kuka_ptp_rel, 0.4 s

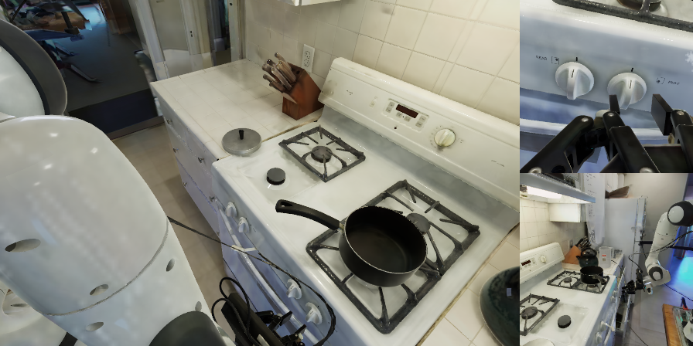R joints -22 19 -20 -151 126 122 6, 440 -226 -19, 87 10 -49, 19 -97 15, 36. Camera 277 -335 634, 39 60 -70, 84 -54 0

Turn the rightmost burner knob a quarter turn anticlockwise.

PTP_REL {A1 -0.70, A2 2.12, A3 0.57, A4 -0.09, A5 2.57, A6 -2.39, A7 1.98}
